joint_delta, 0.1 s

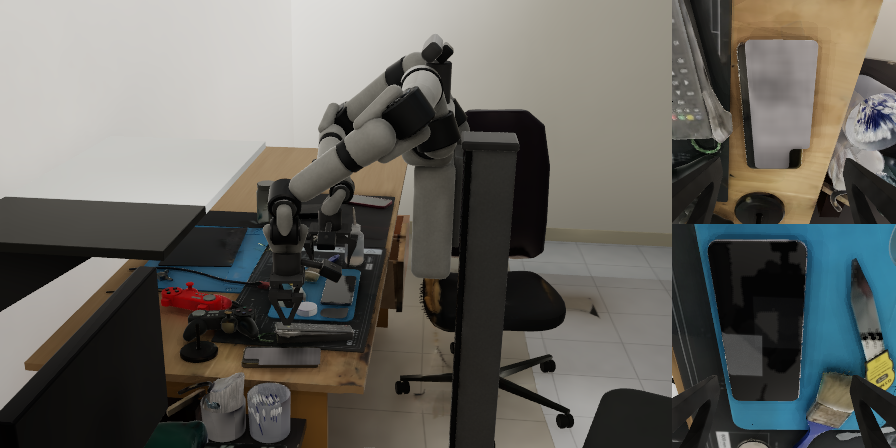R joints -55 17 -86 -117 62 83 14, 230 35 78, 0 -1 -100, 100 5 0, 85. L joints -72 83 -90 -100 -69 -50 -19, 264 384 111, 0 0 -100, -15 99 0, 78. Camera -39 1790 824, 13 -93 -34, -99 -14 0

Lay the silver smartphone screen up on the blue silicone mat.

done
